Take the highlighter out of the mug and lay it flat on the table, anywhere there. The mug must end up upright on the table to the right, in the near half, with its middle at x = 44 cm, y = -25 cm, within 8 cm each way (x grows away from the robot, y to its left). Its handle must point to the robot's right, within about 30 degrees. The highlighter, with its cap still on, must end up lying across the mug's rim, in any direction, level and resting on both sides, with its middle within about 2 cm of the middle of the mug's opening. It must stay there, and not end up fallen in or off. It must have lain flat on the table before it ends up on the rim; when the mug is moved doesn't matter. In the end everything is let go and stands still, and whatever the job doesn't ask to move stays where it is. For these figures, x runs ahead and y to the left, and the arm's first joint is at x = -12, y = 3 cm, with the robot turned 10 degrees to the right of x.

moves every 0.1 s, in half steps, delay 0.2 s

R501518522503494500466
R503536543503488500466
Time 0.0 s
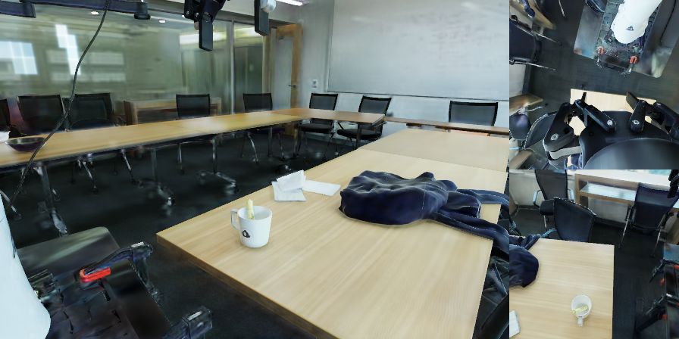C517 R492488359502597476419516556090e403404294

R505570586506476501469
R505598616508466501478
R505618639511460504488
R506628648509456506500
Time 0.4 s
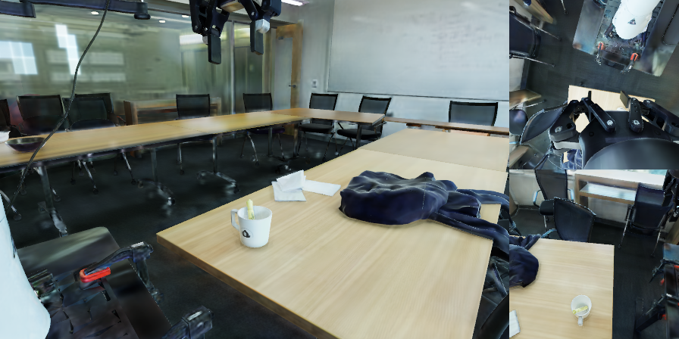C517 R492492366505597478416516551064e407403297

R508632654509454508500
R511632657509454508500
R513630660510454510500
R516628664510454510500
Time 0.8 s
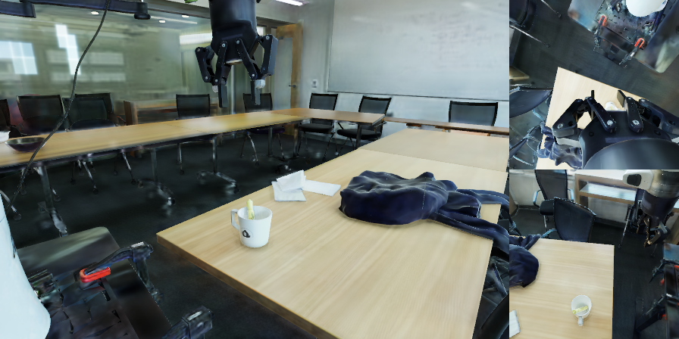C517 R493511387508598484406513533056e419400309

R517628665510454510500
R517628668510454510500
R515630669508454511500
R515632669508454511500
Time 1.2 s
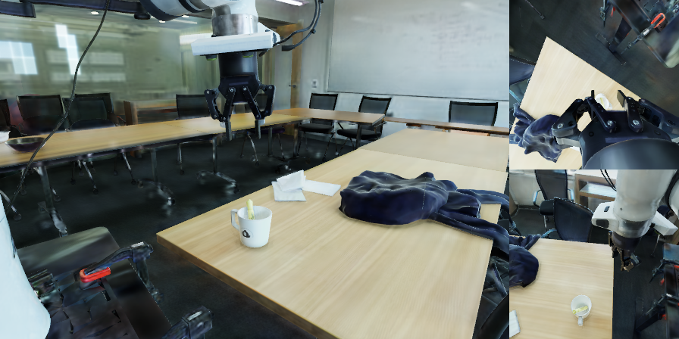C517 R494529409508599491401509511056e435401329

R517636668508454511500
R518640667508454511500
R519640651507458510500
R521640637506462508500
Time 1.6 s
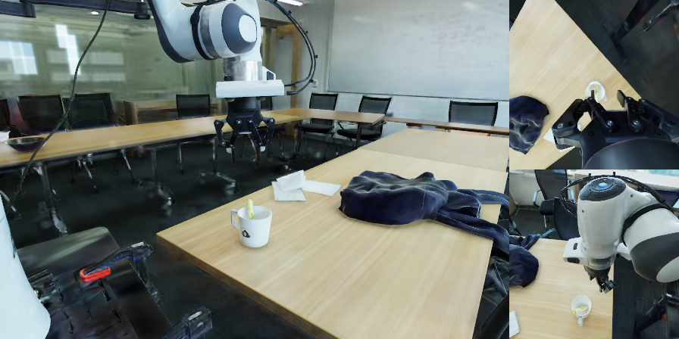C517 R494548431504600496401504489056e449411349

R519618601505472504500
R519596571504482502500
R515558544503488500500
R513526528503492498500
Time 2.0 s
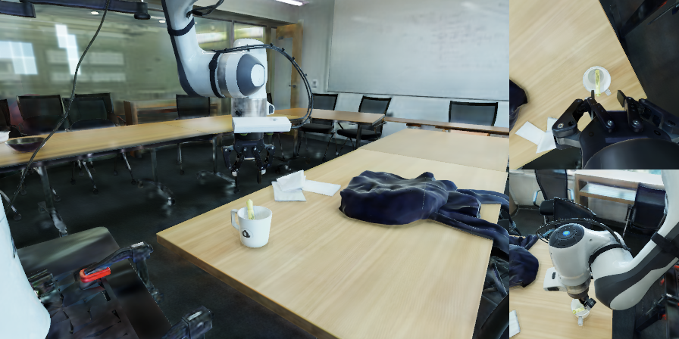C517 R495567448500600499404499473056e459426364

R512502519503494498500
R508494511503494498500
R506492508502494496500
R504494505500494497500
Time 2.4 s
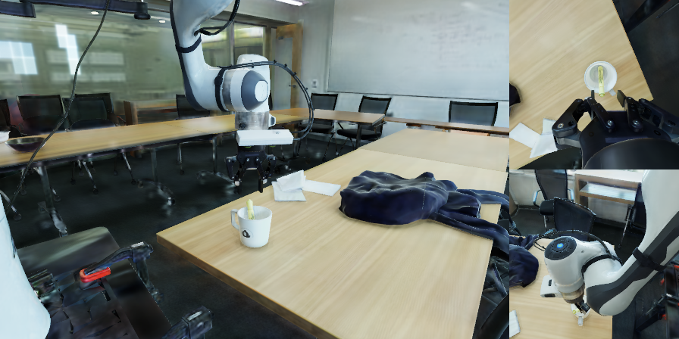C517 R496573451499600499404499472056e462432368

R502496503
hold
hold
hold
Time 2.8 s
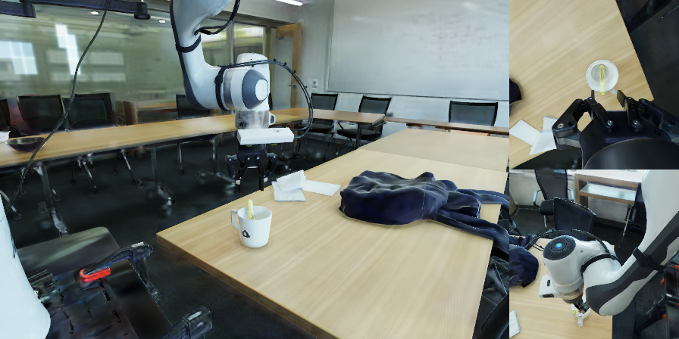C517 R496573452500600499405500470056e462432368

hold
R502504496507502502475
R502508493512502503475
R502518483523504508477
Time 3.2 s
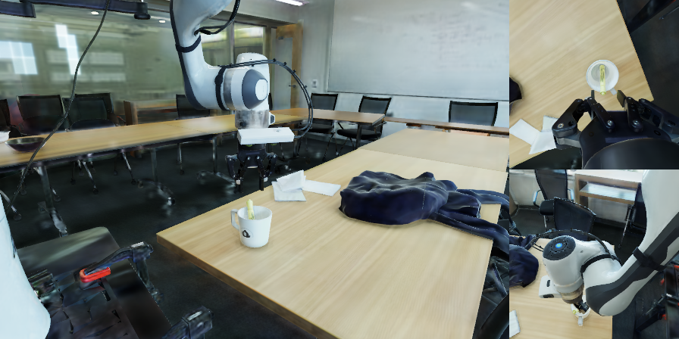C517 R497572452500600500405500469055e462432368

R501526474528506511486
R500532467534508515500
R501536464535508516500
R497546470532508516500
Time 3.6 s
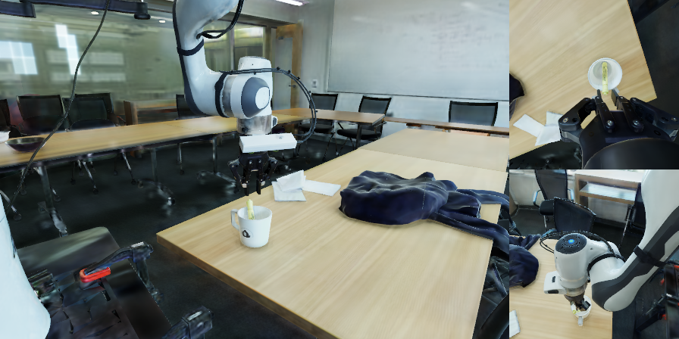C517 R498575452499599511405502469030e466433366

R496554475530506513500
R493556488520506510500
R490556497512504506500
R489552506506504505500
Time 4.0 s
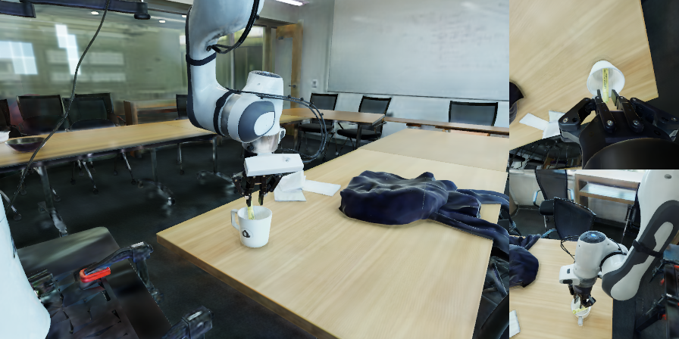C517 R499581448494596526404501472030e475436360

R490546510504504505500
R497542512
R501540512
R503530510
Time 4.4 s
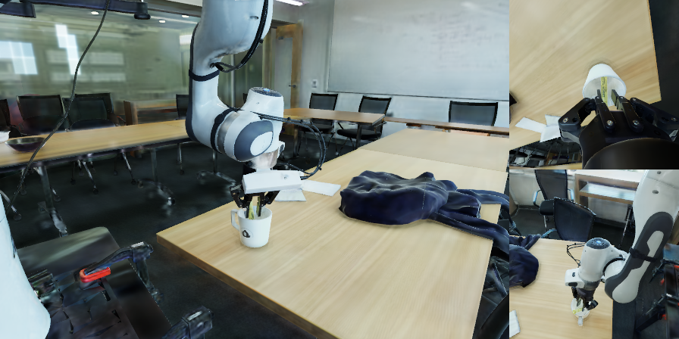C517 R497588447492595529404500472030e479441361

R503522508
R505514506
R505508504
R504506502
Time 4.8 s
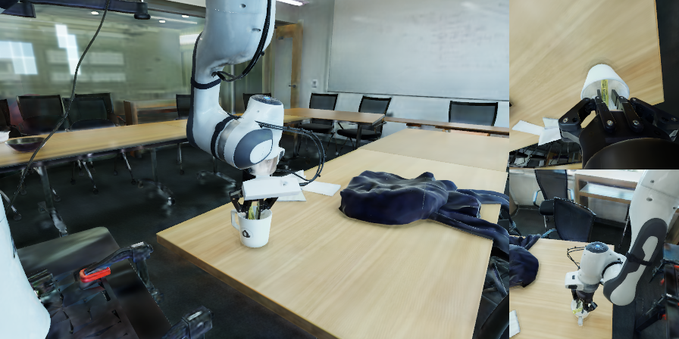C517 R497592448491595529404499473030e480444362

R503504500
hold
hold
hold
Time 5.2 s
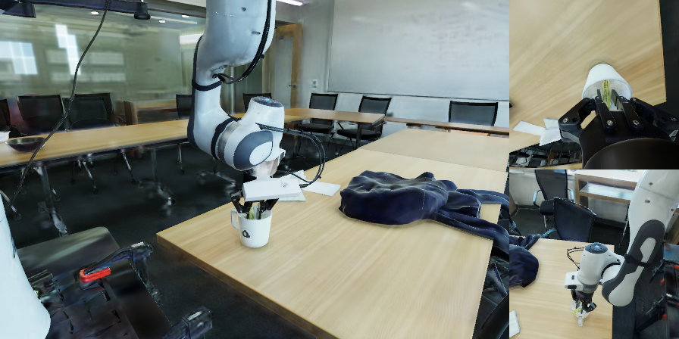C517 R497593449491595530404499474030e480445362

hold
hold
R502500499500500500469
R500500500500500500469
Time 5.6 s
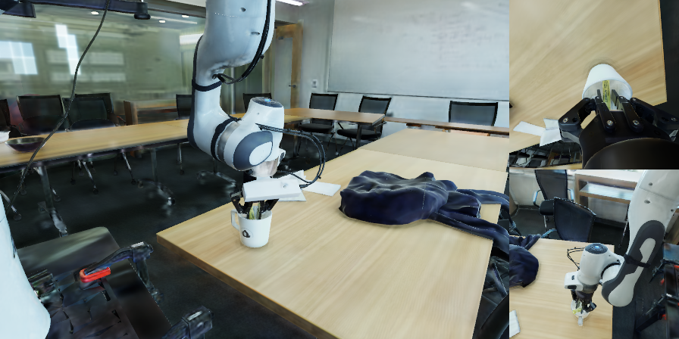C517 R497593449491595529404499474030e480445363

R500498500500500500472
R500498500500500500481
R498474494500500500483
R494450489500500500483
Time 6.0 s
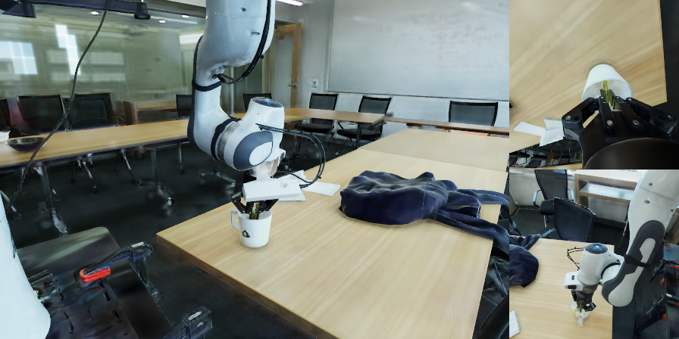C517 R497593449491595529404499474016e480445362

R496400491500500500483
R495354494
R504324485490494500490
R516312471479488498490
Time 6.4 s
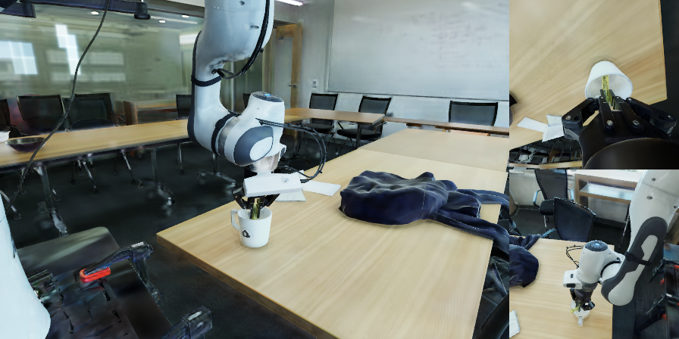C517 R498588450493595531403501474016e479442361

R539352455463478491490
R556398448451470485490
R573446447443464478490
R586480455441464472490
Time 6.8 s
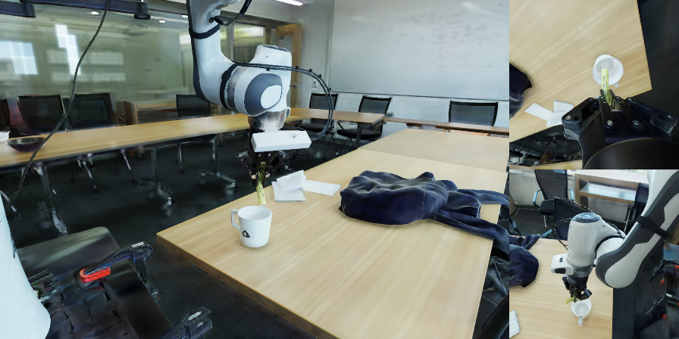C517 R502564450493597522406501466016e472428355

R595506460442464469490
R603522464443464465490
R617556466444464462490
R627584466447464460490
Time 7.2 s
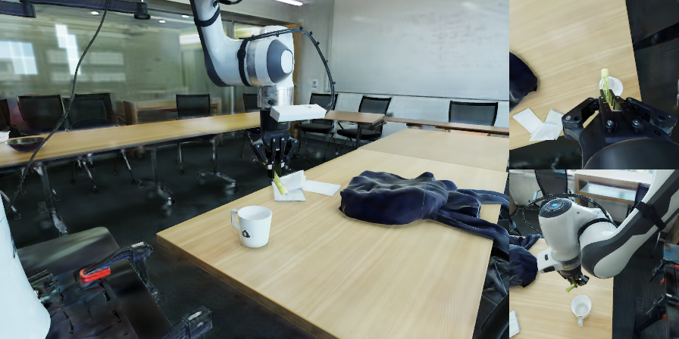C517 R513559443504600494415501447016e467427359

R635620466451466459490
R637642466453466458490
R626656470461472462490
R612660478468476464490
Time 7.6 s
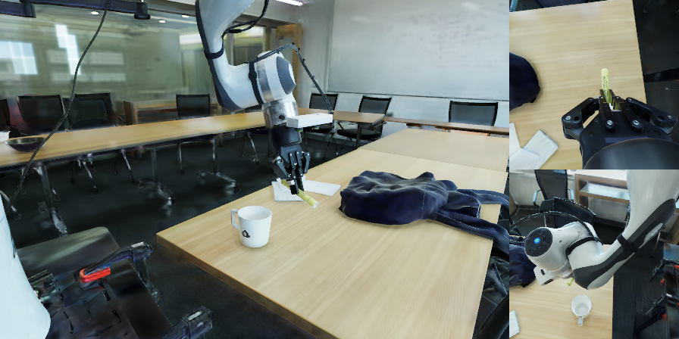C517 R529571438526593474428501431016e467439370

R583638490480486473490
R558616501489492478490
R540580507496498485490
R532554509500502487490
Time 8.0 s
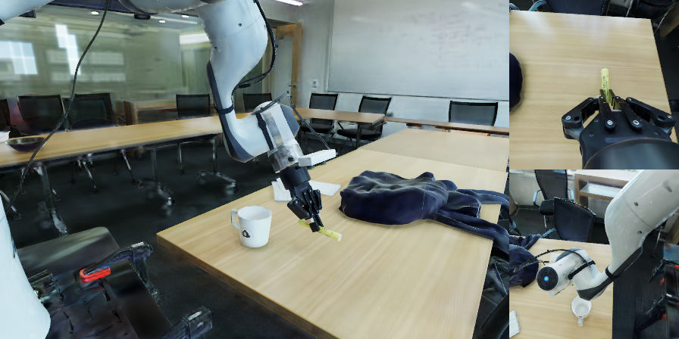C517 R541594433541584464438497422016e469459379

R528536507502504489490
R524530505503504490490
R521520502501504492490
R519512498501504492490
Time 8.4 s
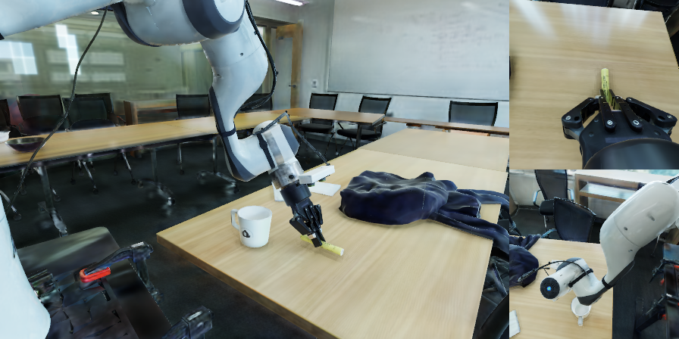C517 R543603434544582464439497421016e469470382

R516506495501504492490
R515502494501504492490
R517500492501504492490
R517500492501504492490
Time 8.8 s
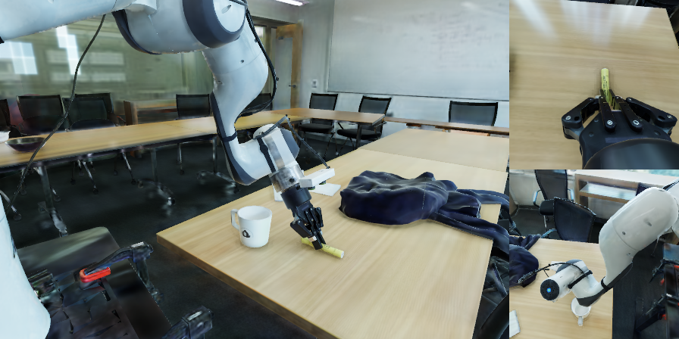C517 R544605435544582464439498421016e469473382

R512500493500504493490
R508502494
R504500495
R502500496
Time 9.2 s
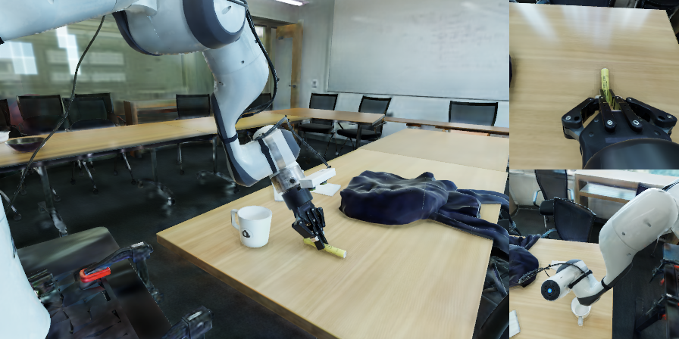C517 R545605435546581464439500421016e470473382

R500498497
R500498497
hold
hold
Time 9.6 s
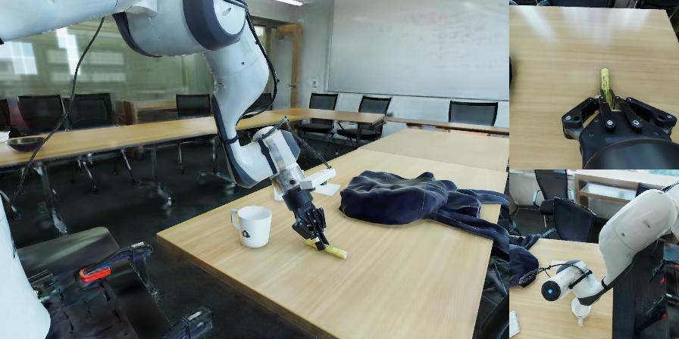C517 R546606434547581464438501422016e470474382

hold
hold
hold
R497500500501500502524
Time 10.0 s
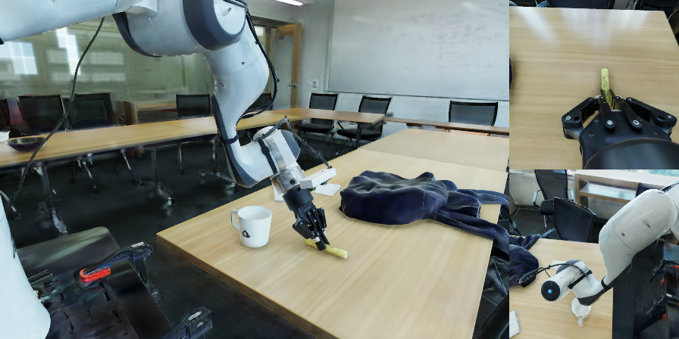C517 R546605434547580463438500422016e470474382

R497500500501500502524
R497500500501500502524
R497498500501500502516
R496472501501500502511
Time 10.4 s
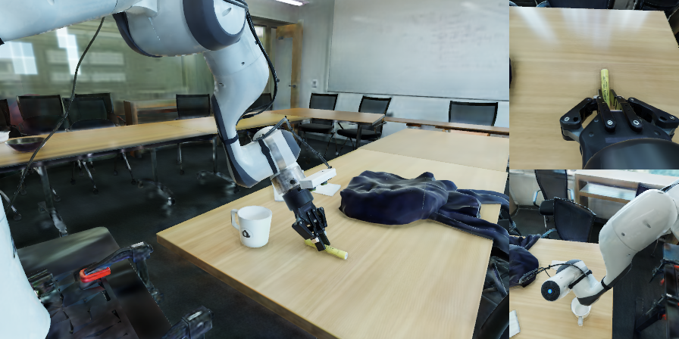C517 R546605434547580463438500422028e470474382

R496446501
R477402510506508511500
R455364514509514518500
R423364521515524534500
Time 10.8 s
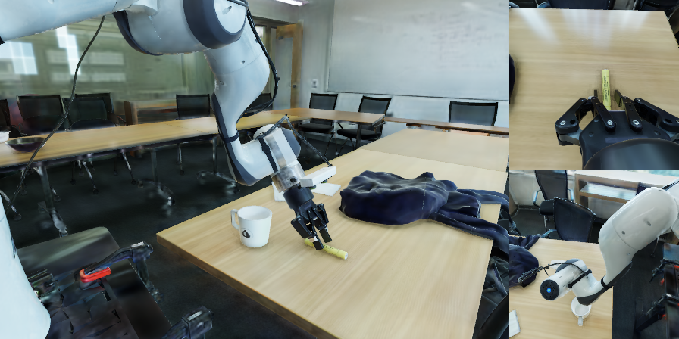C517 R546603435547581464437501422044e470471381

R400378523521530544500
R384408525526532551500
R381434525529532551500
R379452526530532550500
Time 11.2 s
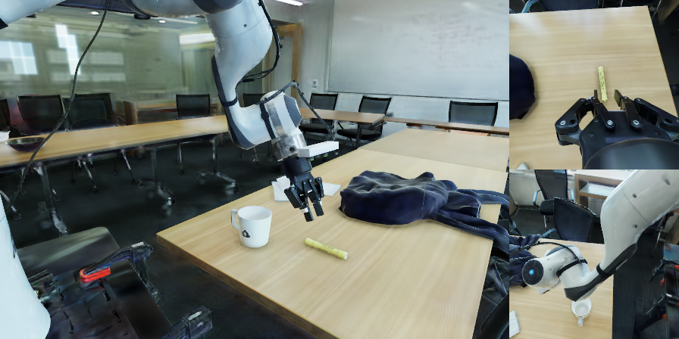C517 R538586442531589467427500431044e471459377

R380458528532532549500
R382486526534530545500
R385512527536528541500
R414548509525518526500
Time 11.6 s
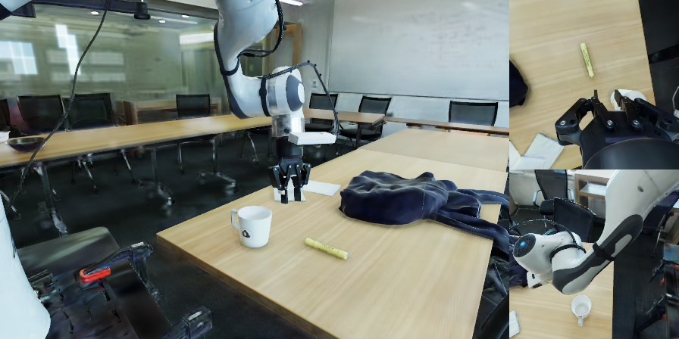C517 R522578449503598479417491445044e474451372

R442574493515510516500
R466574488508504507500
R475566494506502505500
R486544498505502504500
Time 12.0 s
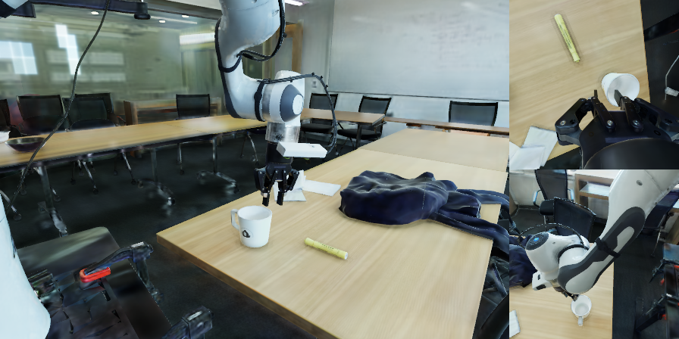C517 R511584451489599490414485451044e477450368

R494522499
R501508502
R504502502
R502502503
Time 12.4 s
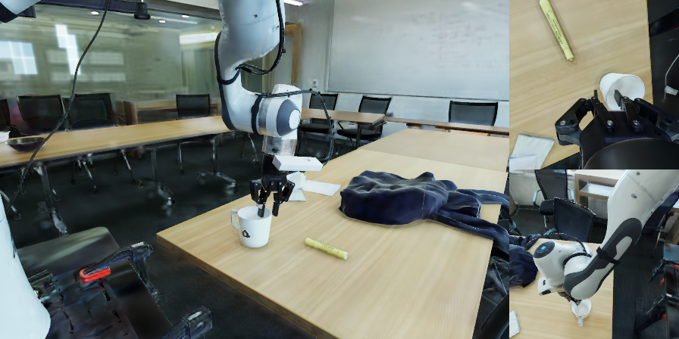C517 R508590450487599491414484452044e478453369

R501502502
hold
R500504497
R499504496
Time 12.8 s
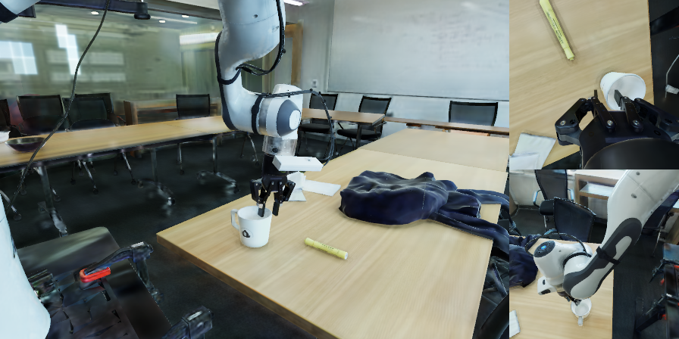C517 R508590451487599492413485452044e478453369

R499502496
hold
hold
hold
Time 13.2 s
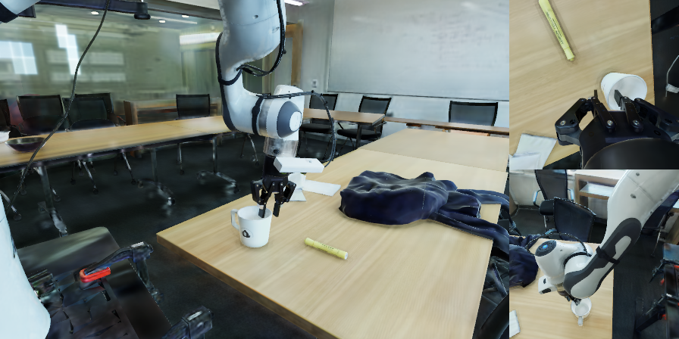C517 R509591451486599493413485452044e479454369

hold
hold
hold
hold
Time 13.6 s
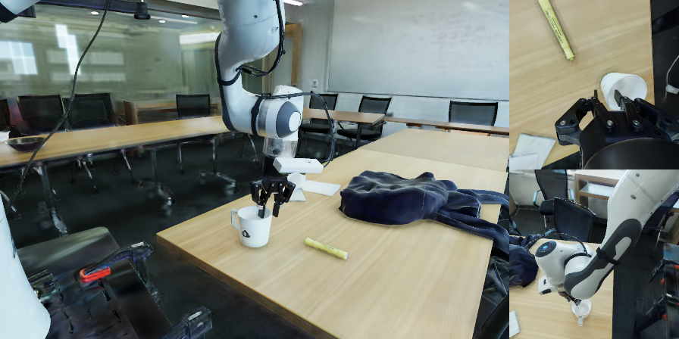C517 R508591451486599493414485452044e478454369

hold
hold
hold
hold
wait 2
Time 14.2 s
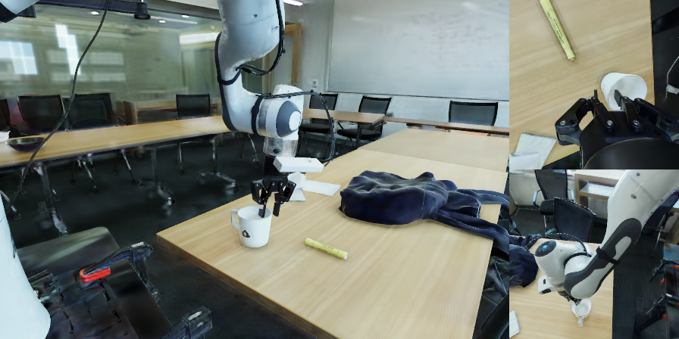C517 R509590451487599493414485452044e478453369

R499500498500500500460
R499500498500500500460
R499500498500500500460
R500500500500500500468
R500500500500500500477
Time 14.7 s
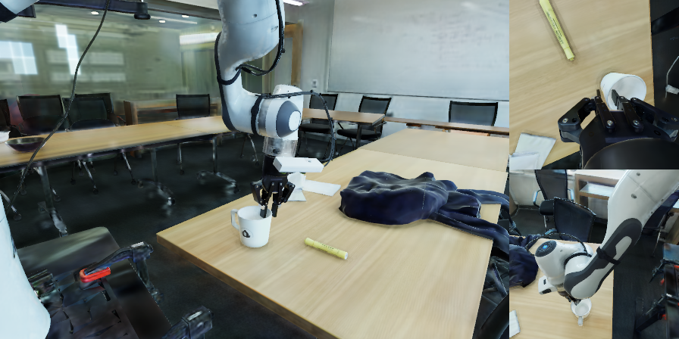C517 R508590451487599493414485452027e478453369

R500500500500502500487
R499480496500502500494
R498462491500502500494
R522440469500526500494
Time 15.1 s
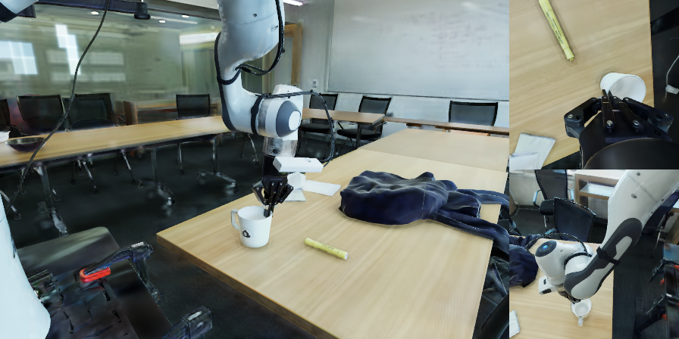C517 R508590450487599493414485452006e478452369

R546424448500550500494
R571436411499582498494
R585454383499602498494
R582474366499614498494
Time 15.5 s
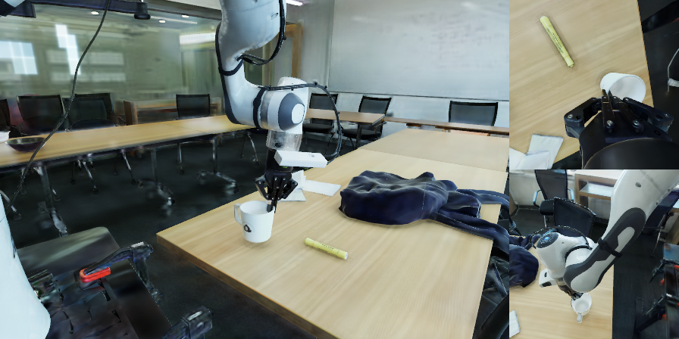C517 R512584447486599495408485464006e478448366

R572486363500618500494
R558490368500620500494
R549488375500620500494
R542484383500620500494
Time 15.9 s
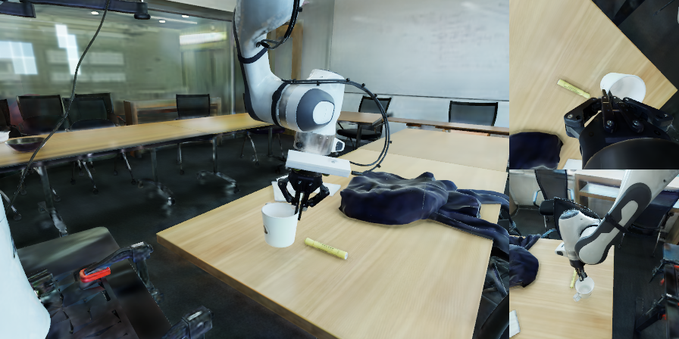C517 R527582427486599503403486518006e480439357

R537482389500618500494
R534482396501618502494
R532484400501618502494
R530484407501620502494
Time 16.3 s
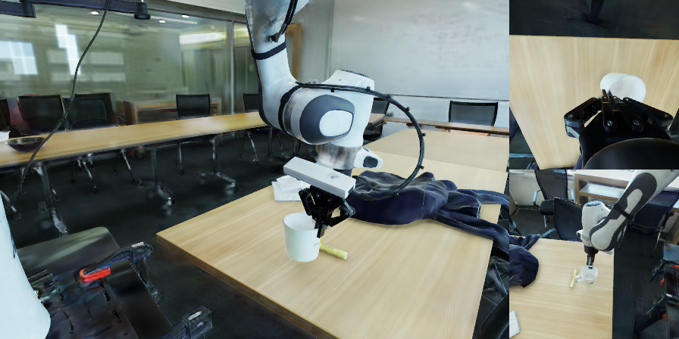C517 R537582407490599510431486571006e481433350

R531486414501618502494
R529486426501618502494
R529488433501618502494
R532490443501618502494
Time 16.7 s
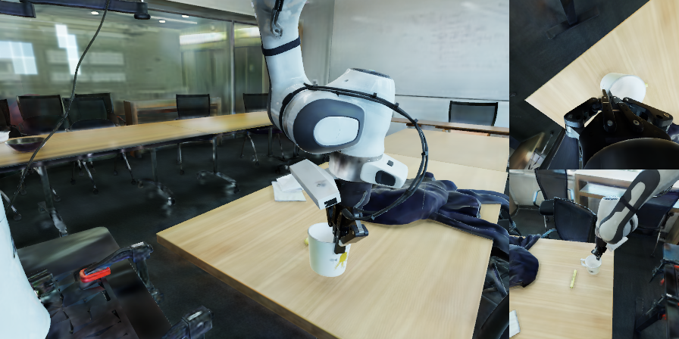C517 R543581390498599514484486598006e479429346

R534490452503618500494
R538492461503618500494
R542492466503616500494
R547510472503610500494
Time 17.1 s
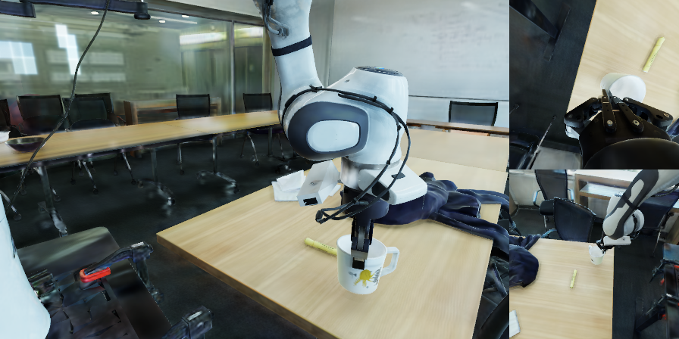C517 R549581376507599512544486589006e478428347

R550530480503604500494
R539552495500574500494
R534570509500548500494
R526570521500524500494
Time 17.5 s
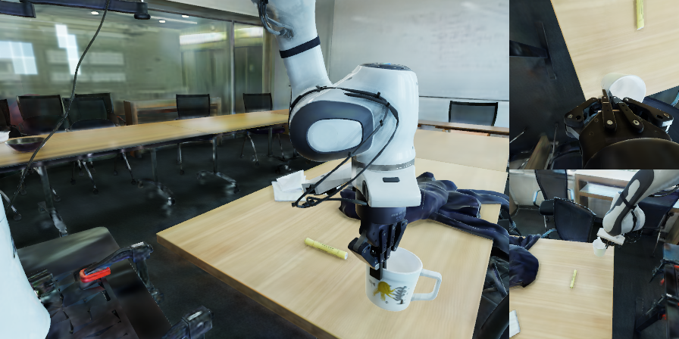C517 R554580368512599508584486552006e476429351

R522564526502512499494
R518546531
R517532535
R515520536
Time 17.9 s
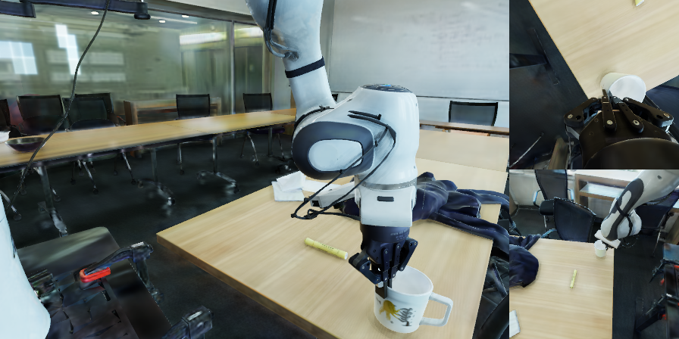C517 R556587365513599504591486540006e479435354

R514516535
R513514533
R511516532
R509514526
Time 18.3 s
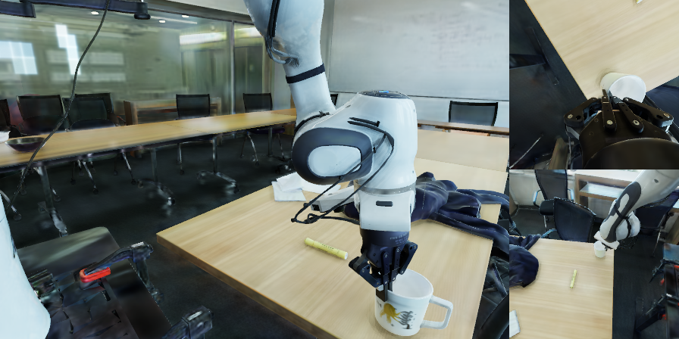C517 R557589366514599504591486539006e480436355

R506512515
R505508506
R503504500
hold
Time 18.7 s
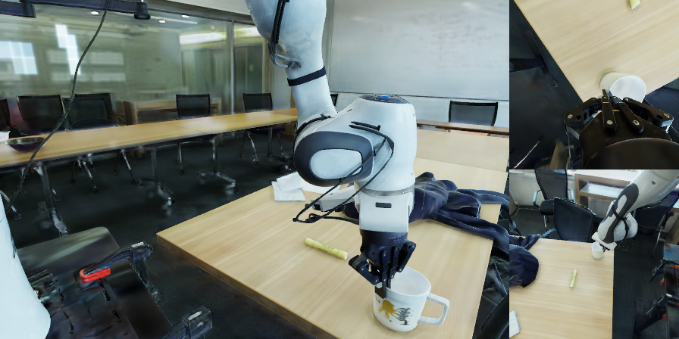C517 R558590370514599506591485538006e481438355

R496500498
R495500496
R495500496
R495500496
R495500496
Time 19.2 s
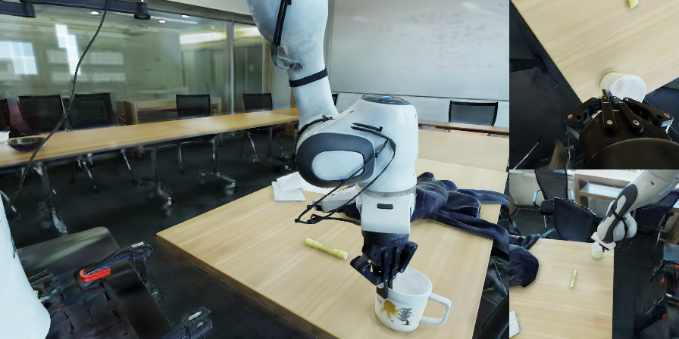C517 R559590370514599506591485538006e481439355

R493500498
R493500498
R493500498
R493500498498500501534
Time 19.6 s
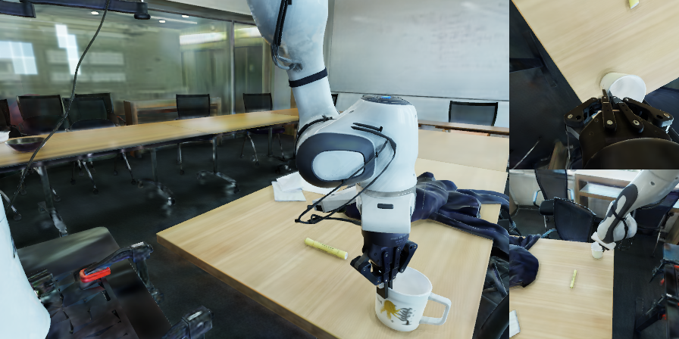C517 R559590370514599506591485539006e481439355

R493500498498500501534
R493500498498500501532
R497498500498500501524
R501472502500500500515
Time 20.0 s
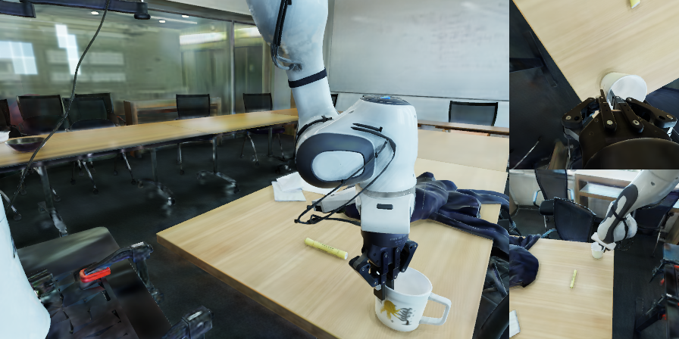C517 R558591370513599506591485539020e481438355

R501446502500500500506
R492430546500490503500
R479420591498480507500
R468438640497470510500
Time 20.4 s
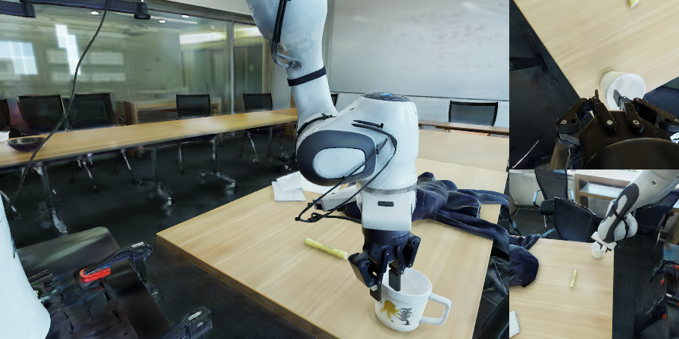C517 R559588370514599505591485539040e480437356

R462460669496466511500
R465482679494462509512
R474496678492462509512
R484506675490460507510
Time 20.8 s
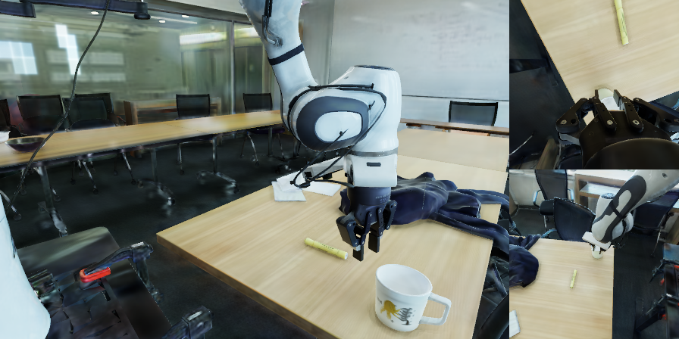C517 R553579389508599506585490552041e472433361

R491514674489460508500
R497550662489462506500
R500586653491466504500
R506628614492476503500
